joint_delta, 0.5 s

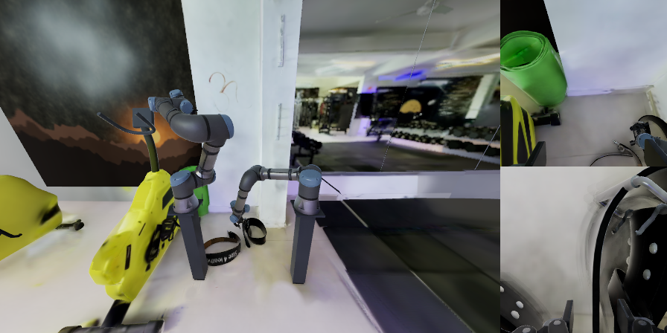R joints -25 -188 -63 -29 83 54, 403 85 109, 5 -22 -98, 20 -95 22, 43. L joints -45 -52 -110 -86 69 42, 373 431 1078, 50 -1 -87, -4 -100 -1, 88. Camera -751 -82 1202, 94 5 -34, 5 -100 -2

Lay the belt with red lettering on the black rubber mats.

R496452546508501490490
